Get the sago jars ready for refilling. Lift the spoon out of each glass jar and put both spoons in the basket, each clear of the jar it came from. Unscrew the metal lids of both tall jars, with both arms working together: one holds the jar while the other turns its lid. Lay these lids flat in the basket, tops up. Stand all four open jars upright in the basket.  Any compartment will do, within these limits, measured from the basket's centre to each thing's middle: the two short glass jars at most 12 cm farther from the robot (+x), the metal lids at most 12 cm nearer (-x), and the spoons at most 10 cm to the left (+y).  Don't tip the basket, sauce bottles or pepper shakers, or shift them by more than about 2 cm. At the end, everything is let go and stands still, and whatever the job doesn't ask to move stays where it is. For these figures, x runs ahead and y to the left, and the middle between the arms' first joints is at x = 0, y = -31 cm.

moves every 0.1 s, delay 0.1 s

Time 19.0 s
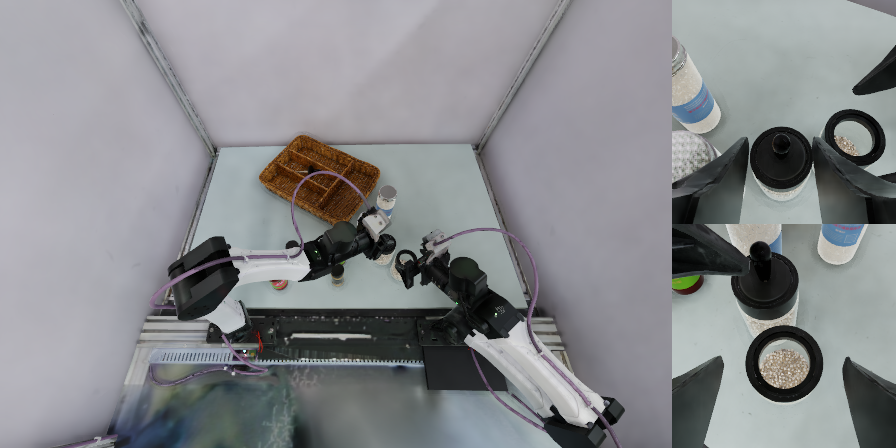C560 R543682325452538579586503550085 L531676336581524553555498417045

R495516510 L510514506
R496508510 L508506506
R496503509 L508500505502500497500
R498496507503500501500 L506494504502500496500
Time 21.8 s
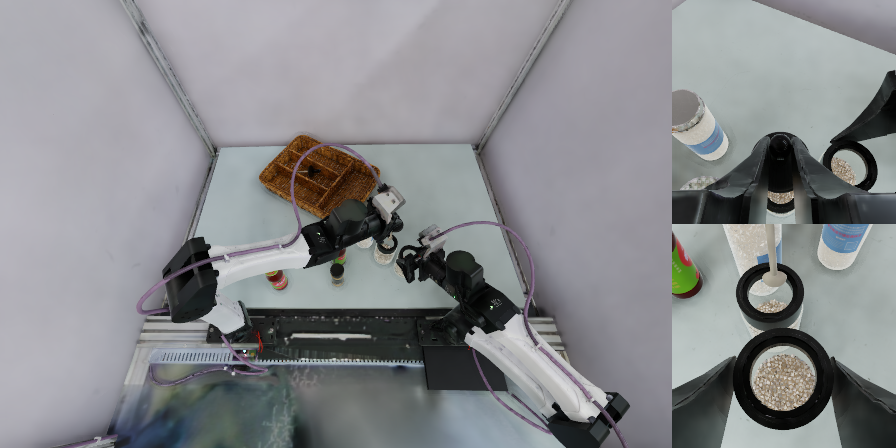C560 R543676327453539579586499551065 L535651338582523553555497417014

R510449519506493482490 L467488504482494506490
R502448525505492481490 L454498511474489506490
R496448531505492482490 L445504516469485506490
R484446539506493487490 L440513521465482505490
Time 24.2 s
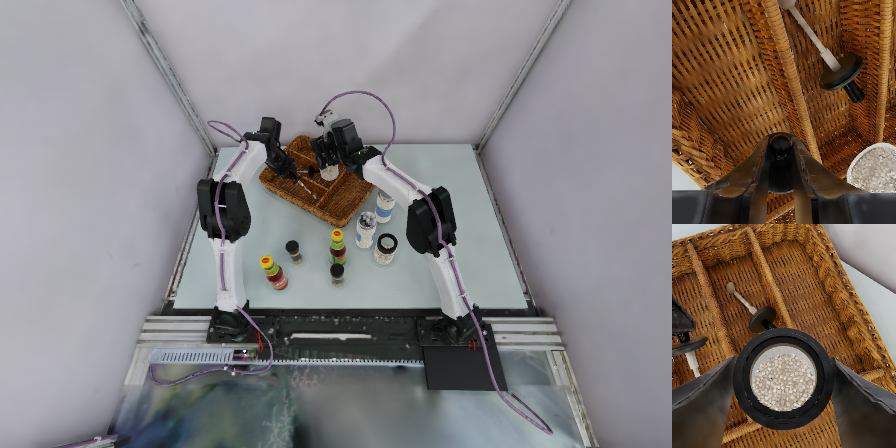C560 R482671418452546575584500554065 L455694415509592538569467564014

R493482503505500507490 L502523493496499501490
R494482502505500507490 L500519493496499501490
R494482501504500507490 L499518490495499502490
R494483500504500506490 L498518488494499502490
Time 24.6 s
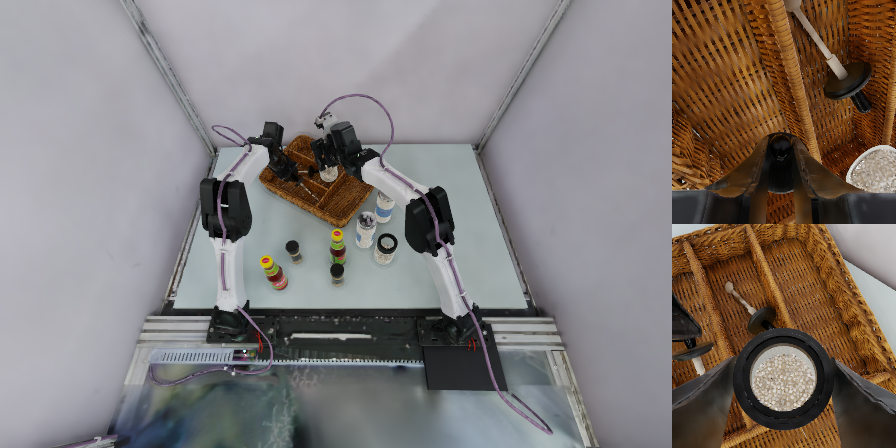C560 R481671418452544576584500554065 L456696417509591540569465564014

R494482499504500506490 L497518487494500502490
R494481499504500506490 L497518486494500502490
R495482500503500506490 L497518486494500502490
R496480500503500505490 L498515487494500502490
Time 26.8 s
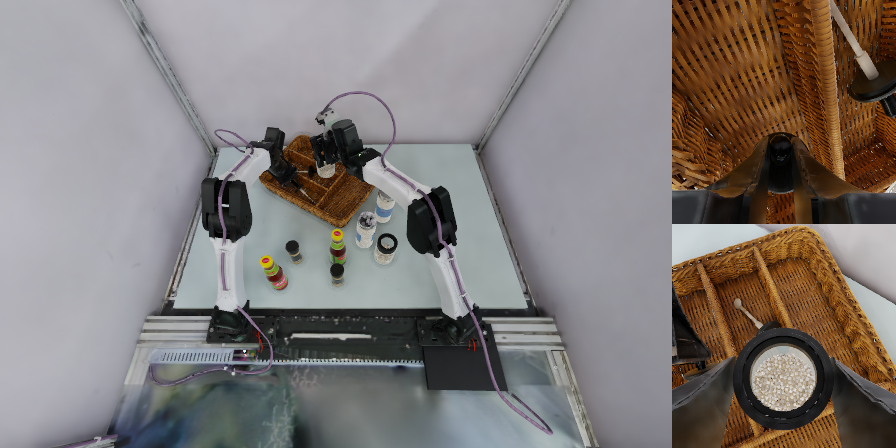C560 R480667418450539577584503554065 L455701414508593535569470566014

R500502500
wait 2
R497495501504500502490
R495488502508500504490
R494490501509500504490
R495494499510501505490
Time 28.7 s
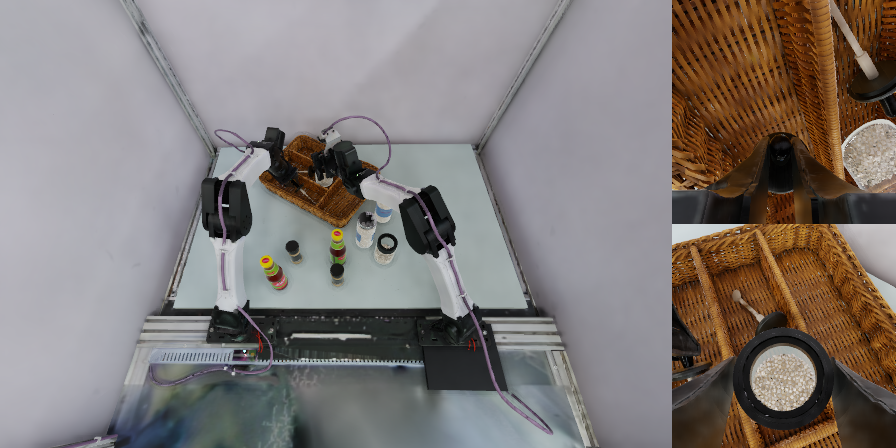C560 R479680417447532579584503555065 L455701414508593535569470566014

R504528502
R504527502
R504525502
R504524502
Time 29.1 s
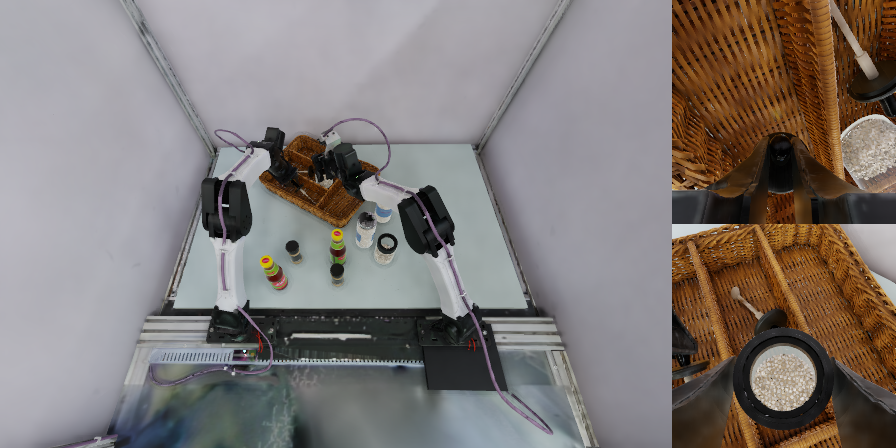C560 R479682417447531579584503555065 L455701414508593535569470566014

R504523502
R504523502
R504523501
R504523501
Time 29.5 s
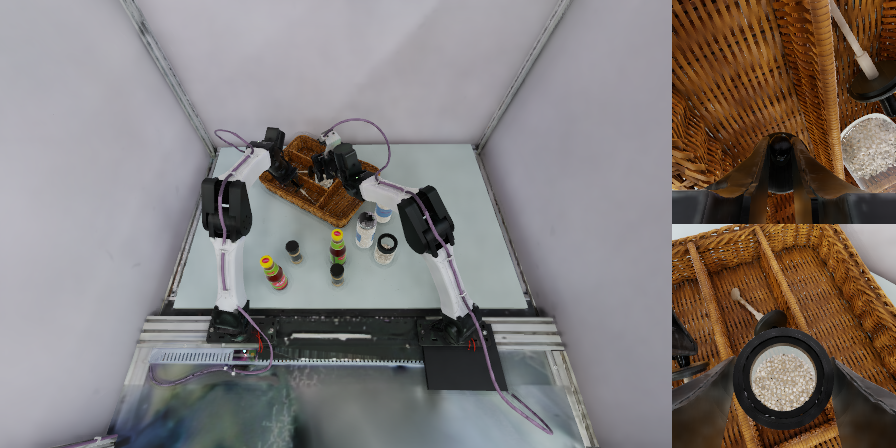C560 R479682417447531579584503555065 L455701414508593535569470566014

R504522501
R504516501
R503509500
R503509499
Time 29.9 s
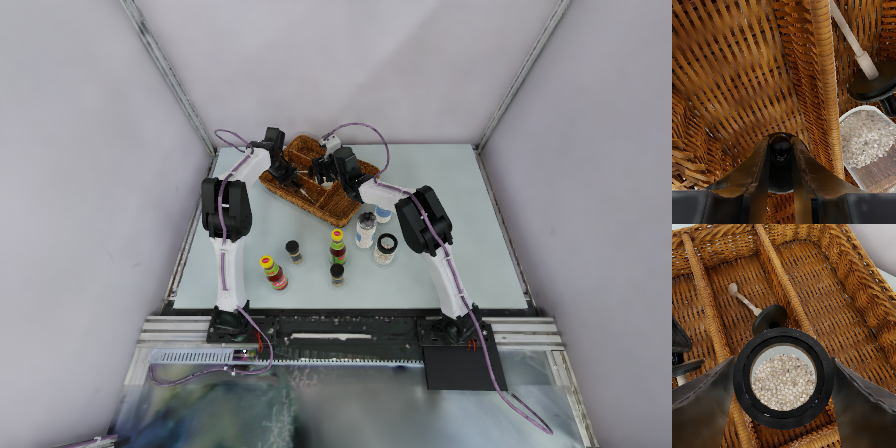C560 R479686417447530579584503555065 L455701414508593535569470566014

R502509499498501498490
R502509499498501498490
R502508499498500498490
R503509499498501498490
R503508499498501498490
R502508498498500498490
R503508499498500498490
R503508499498501498490
R502508498498500498490
R501507498
R502507499
R502507498
R502507498
R502507498
R501507498
R501507498498500498518 L500499501500500500519
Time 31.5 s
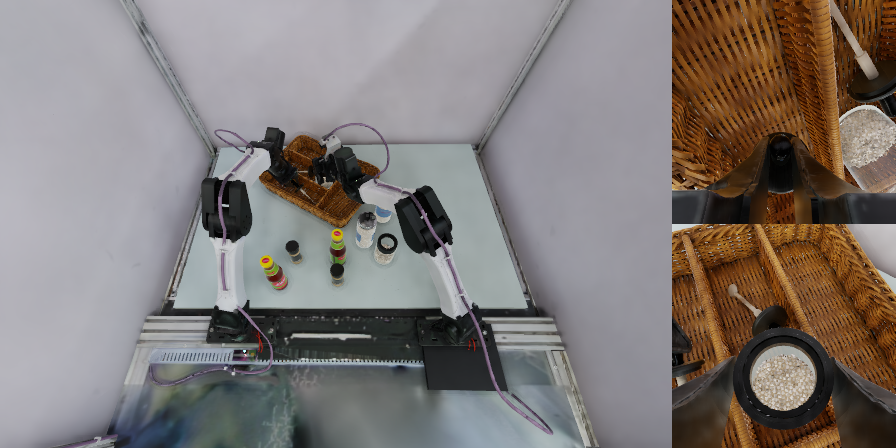C560 R479686417447530579584503555065 L455701414508593535569470566014

R501507498498500498518 L500499501500500500519
R502507499498500498517 L500499501500500500518
L500499501
R496485502503499504500
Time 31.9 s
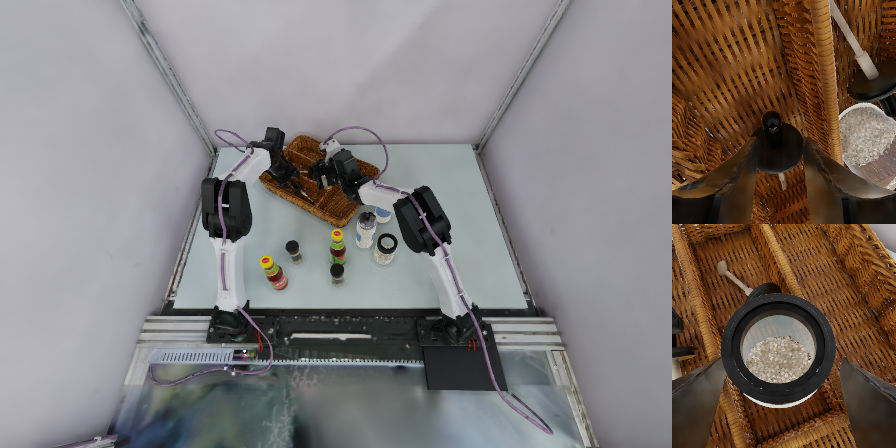C560 R481693416450538578584501554081 L455701414508593535569470566032

R494477503504499505500
R493477503505499505500
R492463505507499507500 L500491504502500500500
R492449508509499508500 L501483508504500500500
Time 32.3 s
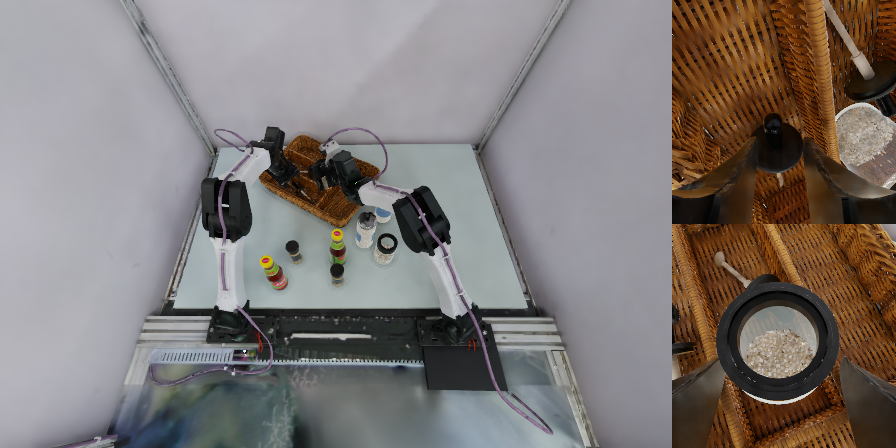C560 R480693417450537578584501554081 L455700414508593535569469566032

R495447506507500506500 L499474499501500500500
R496444504505500505500 L497468489499500500500
R498443499501500503500 L496466485496500501500
R501445495497500501500 L496462486496501501500
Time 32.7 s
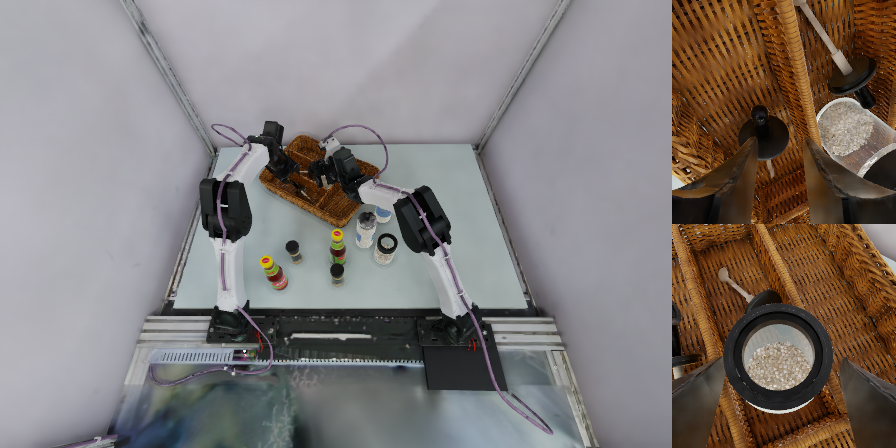C560 R480687418449535579584501554081 L455693414508593536569469565032

R511449484485504505500 L505460491504507501500
R520455474474507509500 L514466490510514502500
R529459457462514514500 L518474481514521504500
R534459446455519517500 L521471480519525505500
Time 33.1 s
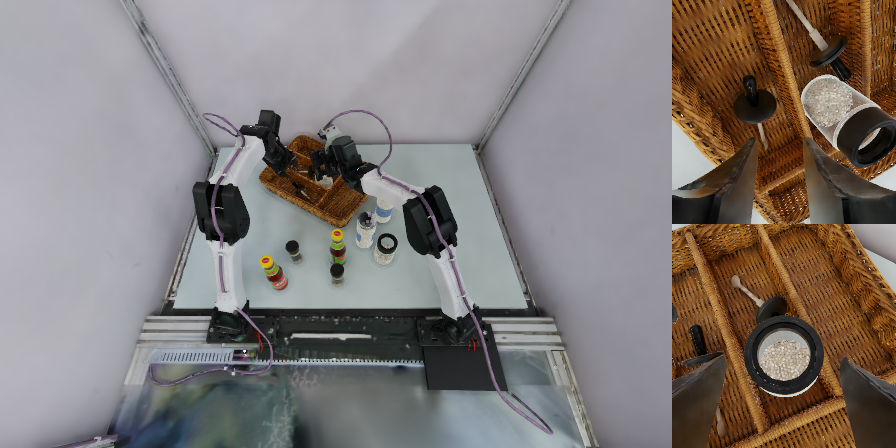C560 R482676413451545575586513549081 L457682411509591540574467559032

R541461436449527518500 L520468481524528506514
R544464427445532518500 L518465482528529507514
R546471420443538516500 L519466481530530509521
R549477415441542514500 L521468479532531510512
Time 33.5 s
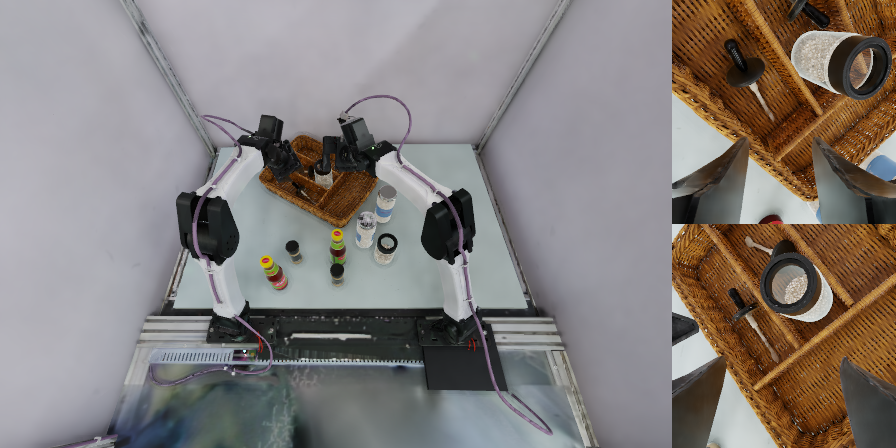C560 R491665402458565564590539519081 L462674401514584552586463535047

R551484415443548510500 L521470479533530512519
R552486416445551506500 L520471478534529513512
R552495420449554500500 L517472480535527514520
R552501424453555495500 L515473481536524515512
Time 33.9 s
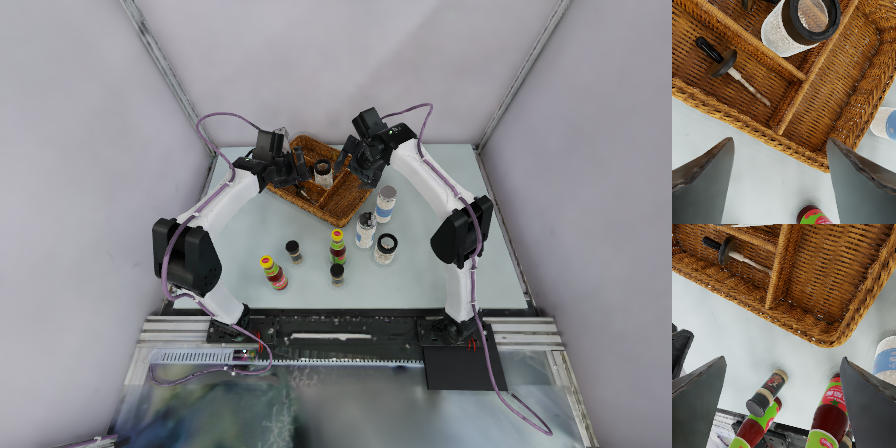C560 R506661383474589537579542455081 L468666386525568569595469496070

R546510429459553490500 L514475481535521514512
R541515435464550488500 L514478480534519513500
R532524447471541487500 L511484481529516511500
R525531456475533488500 L508490482525513509500
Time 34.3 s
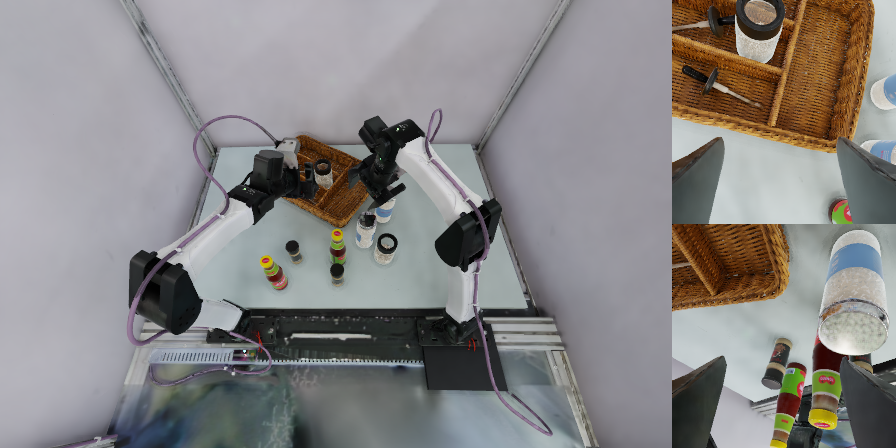C560 R516666368491599511550514415081 L473661375535550579594484468082

R517526471484522490500 L505493489520509507500
R511518480490514493500 L504495495517507506500
R507506486495508495500 L502496501512504504500
R506499489497505497500 L501498504509502503500
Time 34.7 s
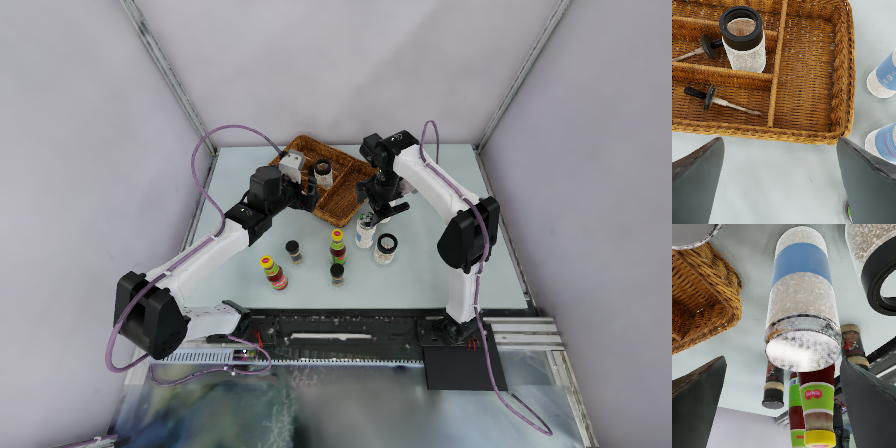C560 R520674364497600501537502407081 L474660370540541582591494459082

R506496489498503497500 L500500505506500502500
R506496488498502497500 L500502504504500502500
R507496488497502496500 L500503503504500501500
R507496488497502496500 L499504503503500501500
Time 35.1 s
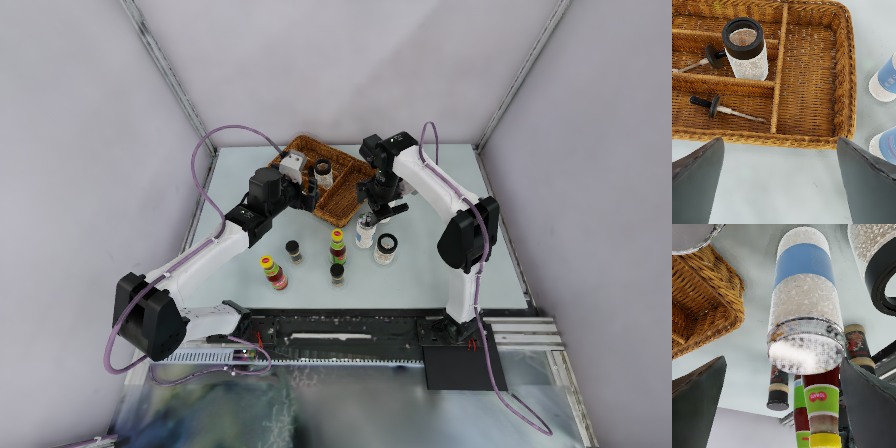C560 R519674364497600501534502406081 L474659370540538583591497458082

R506497488497501497500 L500504503
R506497490497501497500 L500501502
R505498493 L500500502
R503500496
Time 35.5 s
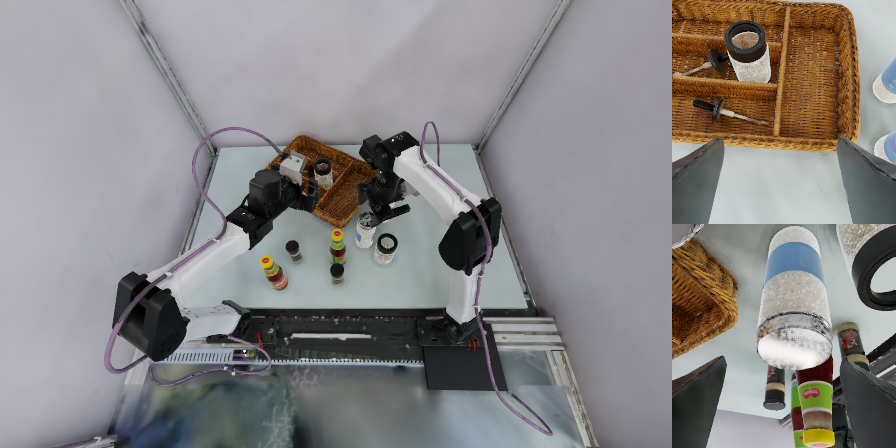C560 R521673361499600499533500406081 L474660371540536585591498458082

R501502499 L500503500
L500503500
R499501502 L500502500
R498501502 L500502500
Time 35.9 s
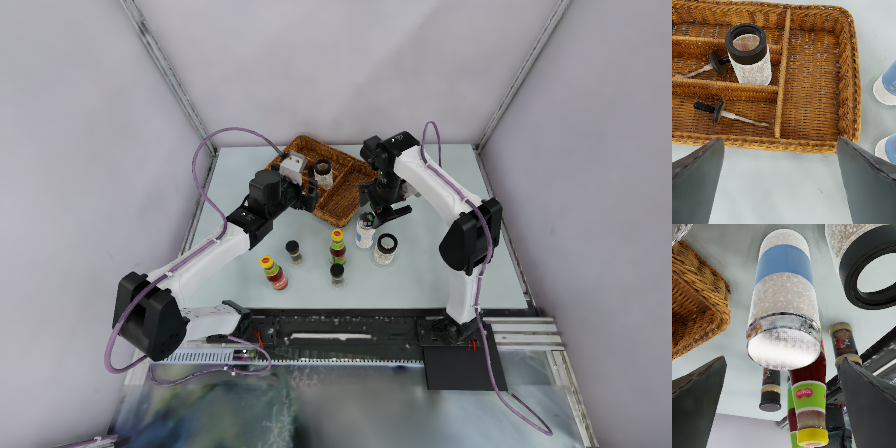C560 R521673360500600498533498406082 L474660371540536585591498458082

R498501502 L500502500
R498501502 L500502500
R498501502 L500502500
R498501502 L500502500
R499501502 L500502500
R499501502 L500502500
R499501502
R499501502
R499501501
R499502501
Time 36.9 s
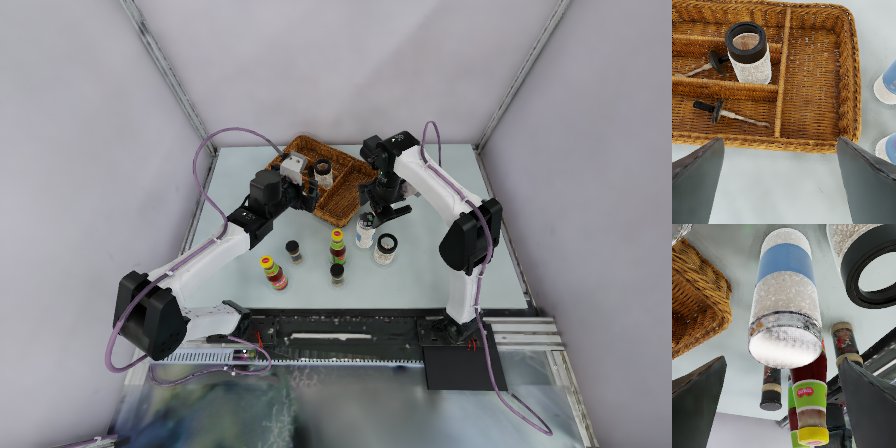C560 R521673361500600499533499406082 L474660371540536584591498458082

R500502501
hold
hold
hold
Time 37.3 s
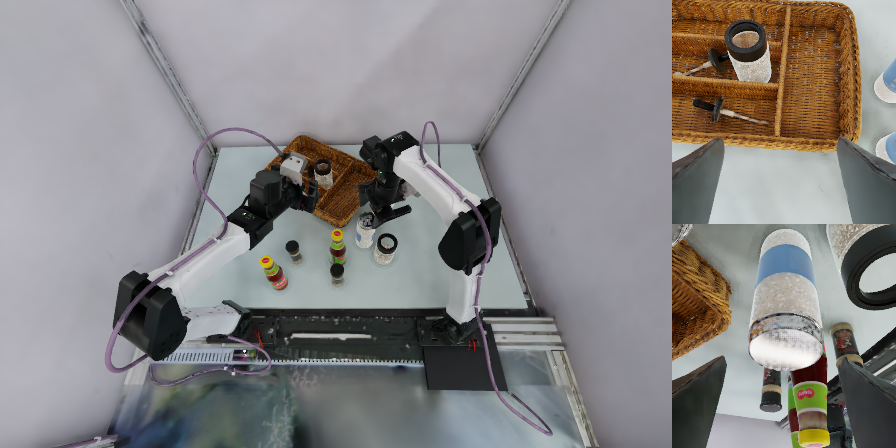C560 R521673361500600498533498406082 L474661371540537584591498458082

hold
R497502502502499501500
R495504504503499502500
R496508503503499502500
R498513499
R501514496
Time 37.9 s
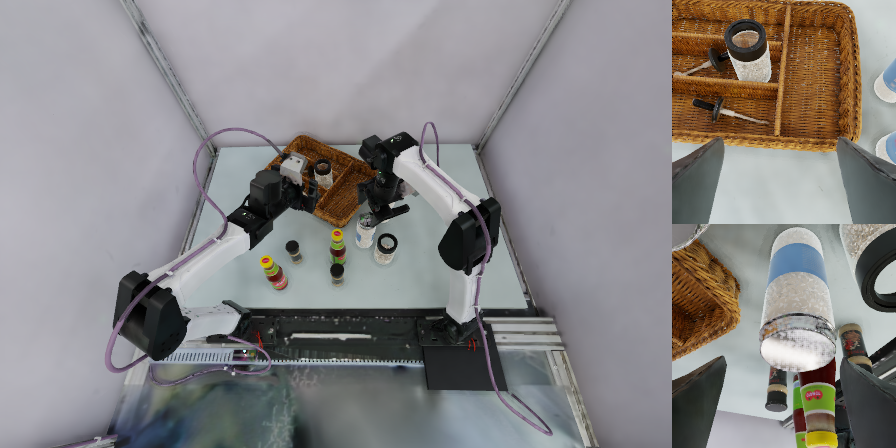C560 R520674362499600501533501406082 L474661371540537584591498458082

R501511496
R501504495500499500500
R503501493499499500500
R503497492
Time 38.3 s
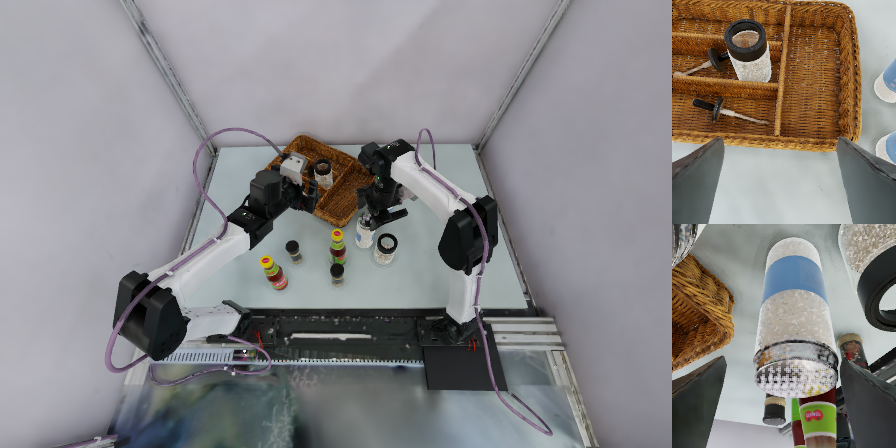C560 R520679362500600499533499406082 L474661371540537584591498458082

R503497492
R503497492
R503497492
R503497492
R503497493
R501495495500499500460
